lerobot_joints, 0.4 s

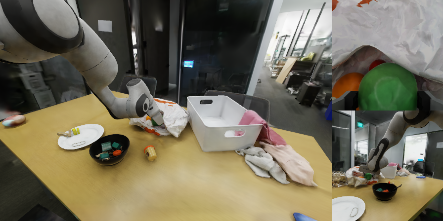R joints 15 45 -15 -104 -2 176 92, 727 1 79, 47 -14 -87, -58 -79 -18, 68. Camera 102 -313 477, 83 33 -45, 37 -93 0
{"j1.pos": 14.5, "j2.pos": 45.4, "j3.pos": -15.1, "j4.pos": -104.0, "j5.pos": -1.6, "j6.pos": 175.5, "j7.pos": 91.9, "grip.pos": 87}

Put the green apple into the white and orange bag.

{"j1.pos": 12.9, "j2.pos": 47.5, "j3.pos": -13.5, "j4.pos": -102.3, "j5.pos": -1.1, "j6.pos": 177.4, "j7.pos": 91.5, "grip.pos": 81}
